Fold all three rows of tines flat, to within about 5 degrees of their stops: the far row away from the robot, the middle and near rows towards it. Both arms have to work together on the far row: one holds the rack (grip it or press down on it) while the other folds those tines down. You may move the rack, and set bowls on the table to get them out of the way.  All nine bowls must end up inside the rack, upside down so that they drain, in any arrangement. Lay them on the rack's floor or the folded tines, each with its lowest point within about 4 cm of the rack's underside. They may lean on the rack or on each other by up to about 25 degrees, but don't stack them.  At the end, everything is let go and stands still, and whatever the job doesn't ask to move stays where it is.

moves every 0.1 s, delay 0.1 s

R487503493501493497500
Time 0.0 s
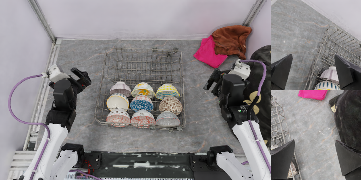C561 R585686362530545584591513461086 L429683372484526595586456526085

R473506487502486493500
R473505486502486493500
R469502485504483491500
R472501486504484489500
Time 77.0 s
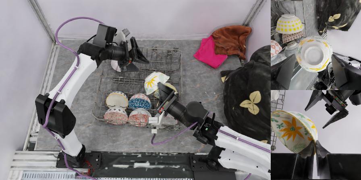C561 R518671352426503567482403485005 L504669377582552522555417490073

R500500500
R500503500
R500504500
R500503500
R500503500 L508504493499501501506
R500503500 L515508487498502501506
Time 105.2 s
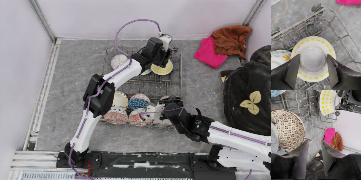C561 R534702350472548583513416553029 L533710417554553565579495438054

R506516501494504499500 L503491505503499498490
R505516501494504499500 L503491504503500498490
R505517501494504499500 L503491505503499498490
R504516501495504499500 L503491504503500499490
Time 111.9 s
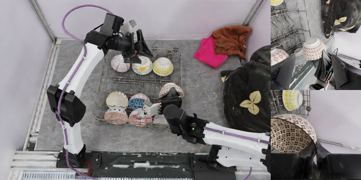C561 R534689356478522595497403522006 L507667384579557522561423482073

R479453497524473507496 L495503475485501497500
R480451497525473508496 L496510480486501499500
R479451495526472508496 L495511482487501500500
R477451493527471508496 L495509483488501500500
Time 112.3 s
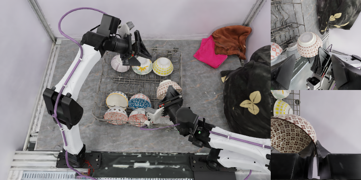C561 R531684356458510590493401508006 L506666381581555519558420486073

R474454490527472508496 L495508485490501500500
R474456487526473508496 L496504490493501500500
R476458485524476508496 L497500494497501500500
R479461485522479508496 L499498498
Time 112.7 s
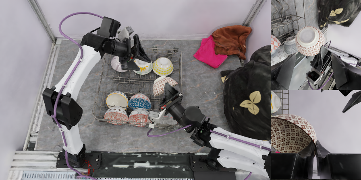C561 R525680357440499580493401493006 L505668377581557513558419494073

R484462486521482509496 L500498500
R486463486520483509496 L500498501
R488464486519484509496 L500497502
R492464486518487509496 L501497502
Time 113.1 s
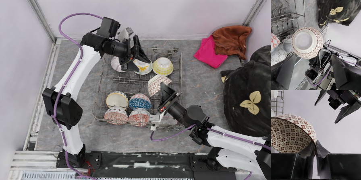C561 R520679356429492570495401484006 L505668376581557511558419495073

R493464486517489509496 L501498502
R495465487516491509496 L501498502
R498468488514493508496 L500498502
R501469490513495508496 L500498502
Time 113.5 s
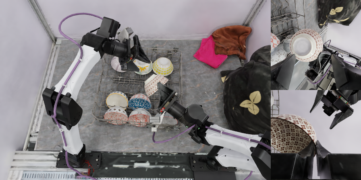C561 R517677356423488563498402479006 L505668376581557511558419495073

R503470490512496508496 L501498502
R503470491512497508496 L500498502
R503471491512497508496
R503473492511498507496
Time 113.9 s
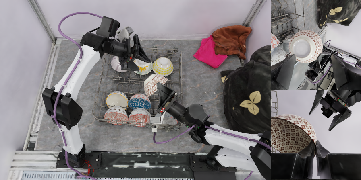C561 R517676355422486561499403477006 L505667376581557512558419494073

R504476493509499507496
R504480495507500506496
R504484497505500505496
R503488498503500504496
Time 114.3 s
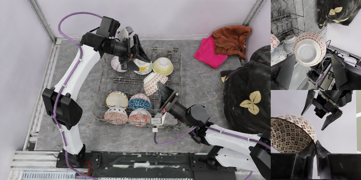C561 R517672354421480558503404470006 L505667376581557512558419494073

R502493499
R501497499
hold
R500502501
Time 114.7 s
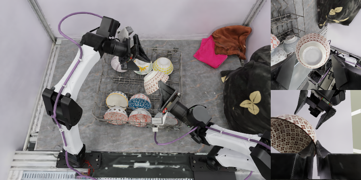C561 R518669353422475557506406467006 L505667376581557512558419493073

R500503501
R500503501
R500503501
R499503501
R499503501
R499503501
R499503501
R499503500 L506506493500498500508
R499503500 L510511487500497501508
R499502500 L511513483499496501506
L513510482
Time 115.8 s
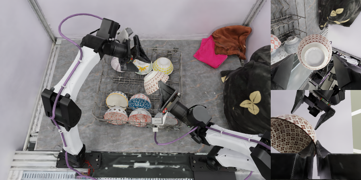C561 R518669353422476557506406468006 L505670376581558514559419494080

L514506486499499500500
L511505491
L510508492498500500500
L509510491497501501500
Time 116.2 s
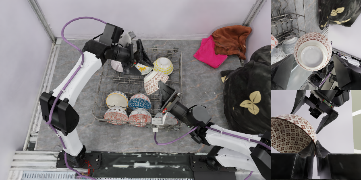C561 R518670353422476558505405468006 L508670372581557515559419493080

L510512489496502501500
L510510488496502501500
L509510489496502501500
L508511490495501501500
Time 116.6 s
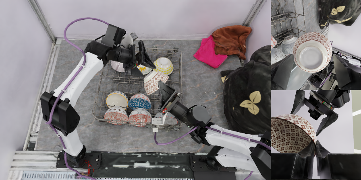C561 R518670353422476558505405468006 L510671371581558514559419493080

L506511492495501501500
L505511493495500501500
L505511493496500501487
L505511493496500501487
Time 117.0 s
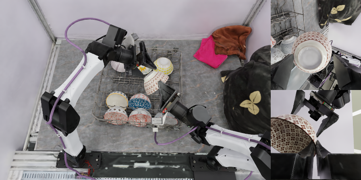C561 R518670353422476558505405468006 L510671370581558513559419492079

L505511493496501501490
L504508494497500501500
L502503497
L500502499
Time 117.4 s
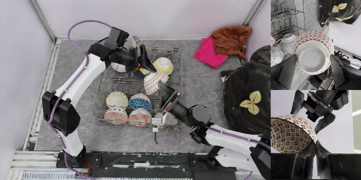C561 R518670353422477558505405468006 L511674369580559511559420494068

L499500500500500500488
L499498500500500500488
L499498499500501500490
R500498500 L500498498499501500495
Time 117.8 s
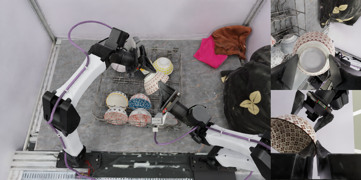C561 R518670353422477558505405469006 L511675369580559512560420495061

L500498498499501500495
L500498498499501500495
L500498498499501500460
L499498498
L498497499
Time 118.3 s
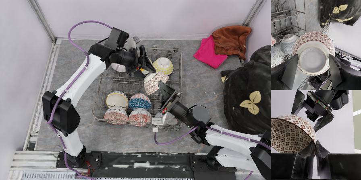C561 R518670353422477558505405469006 L511674369580559512560420495061

L498497500
L498498500
hold
R499503501 L499502501
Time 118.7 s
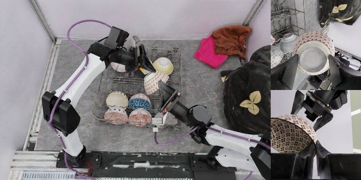C561 R518669353422475557506406467006 L511673369580559511560420496060

R499503501 L499502501
R499503501 L499502501
R500503501 L500502500
R500503501 L500502500
R500503501 L501502500
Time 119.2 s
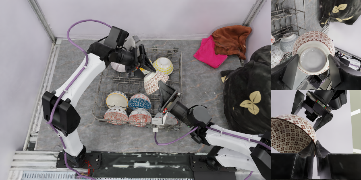C561 R518669353422475557507406467006 L511673369580559511560420496059

R500503501 L501502500500501500460
R500503501 L501502500501501500460
R500502501 L500501500501500500460
R500502501
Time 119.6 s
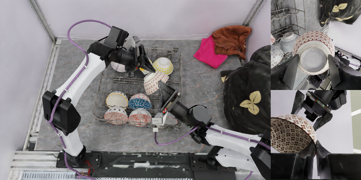C561 R518669353422475557506406468006 L511673369580559510560420496059

hold
R500502501
hold
hold
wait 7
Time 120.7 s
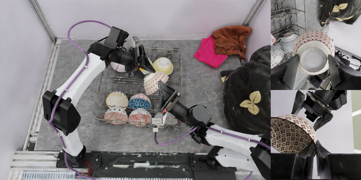C561 R517670353421476557506405468006 L511674369580559510560420496059

hold
R500499500501500500524
R500499500501500500524
R500499500501500500521 L500498500
L501495500
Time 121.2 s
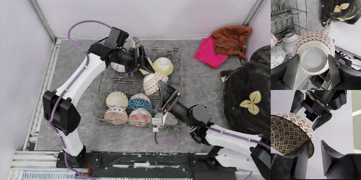C561 R518670353422476558505405468028 L511675369579560510561421495059

L501494500
L501493500
L502494499
R500501499 L501494499
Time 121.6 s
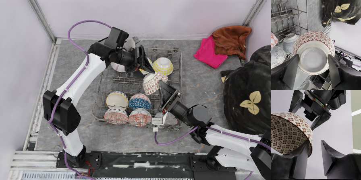C561 R518669353422476557505406467028 L510675369579560511561421495059

R500502498 L501494500
R510505492 L498494502
R519508485 L495494505
R522515481495503499500 L486496513502501502490
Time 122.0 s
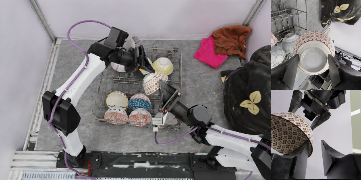C561 R519668353422475557506406467028 L510675369579560511561421496059

R520523480490505498500 L477499521505502506490
R504530491482510496500 L470510531509503513490
R491542500474514494500 L467527537511504520490
R483551509468518492500 L467543536511504526490
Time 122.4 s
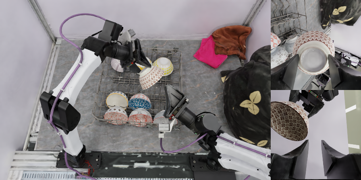C561 R523666345424472559510406467028 L505669374578561516562423489059

R483547515467522492500 L466549534511505529490
R488538515469524494500 L463547534513505530490
R492534513470525495500 L461542537514505530490
R494531510471524497500 L460540539515505530490
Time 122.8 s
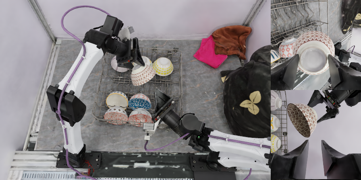C561 R514677346431496573500400494028 L498677383564574522577440477059

R493533508471524496500 L459540540515504530490
R493535506472523496500 L459543540515504530490
R492536504472522495500 L459544540515504529490
R499531501479517495500 L466537533511503524490
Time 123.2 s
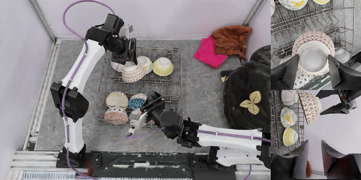C561 R507682349445516582500402519028 L490684392547583532587464467059

R501529499480516495500 L470545532509503520490
R501529497481515495500 L473554530507502518490
R498524497482514496500 L476557528505502516490
R495526497480516496500 L480546523505501512490
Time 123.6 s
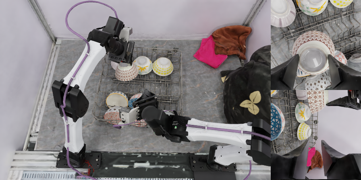C561 R504687350456533584502407537028 L484692397535586538590481462059

R496530496478517495500 L486532521506501508490
R498535498479517494500 L489524518504500506490
R504539499481515494500 L490517514503500505490
R512539499484513494500 L490512512503500505490
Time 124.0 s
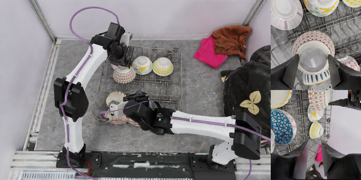C561 R497693351466548581507415553028 L482700400531586540591486460059

R512533498487510495500 L490512511502500505490
R510524500490508497500 L490513509501500505490
R508518500492507498500 L489513508500500505490
R507515500493505498500 L490513507500500505490
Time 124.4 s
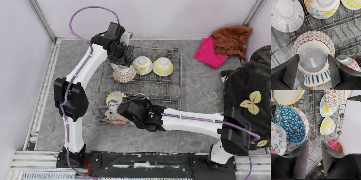C561 R498702351474558578509422561028 L482699401531586542591487460059

R506514500494505497500 L493513505499500504490
R506514501495504497500 L497512502498500503490
R506514501495504497500 L500509499
R507514500495504497500 L501505498
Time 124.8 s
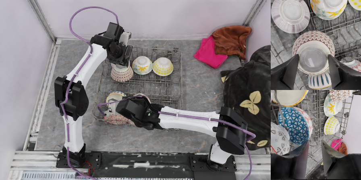C561 R498705351476561576510424564028 L479702403527587542591491460059

R507510500496504497500 L502500498
R507507499497503498500 L502498498
R507504498498503498500 L502498498
R507503498498503498500 L502498498
